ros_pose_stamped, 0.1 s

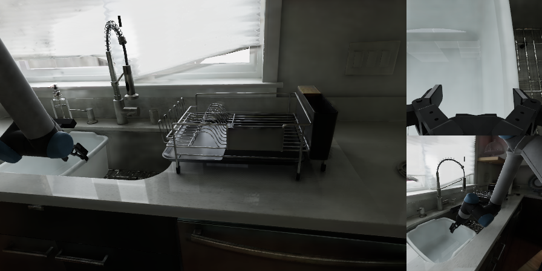R 500 348 194, 43 18 -89, 41 -91 1, 85. Camera 99 -608 660, 72 56 -40, 59 -80 -6
pose: {position: {x: 0.5003, y: 0.3478, z: 0.1939}, orientation: {x: -0.949, y: -0.204, z: -0.235, w: 0.044}}
gripper: {position: 0.0850}

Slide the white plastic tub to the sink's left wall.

pose: {position: {x: 0.4998, y: 0.3503, z: 0.1980}, orientation: {x: -0.948, y: -0.207, z: -0.235, w: 0.049}}
gripper: {position: 0.0849}
